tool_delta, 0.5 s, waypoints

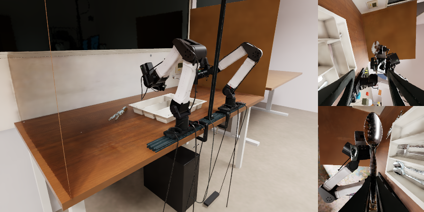R 160 217 1205, -86 17 -47, 7 97 23, 10. L 42 213 1152, 54 11 84, 19 -98 1, 58. Camera 428, 0 31 95, 100 0 0

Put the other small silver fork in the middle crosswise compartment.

R513513482470500481490 L516501485506490526502
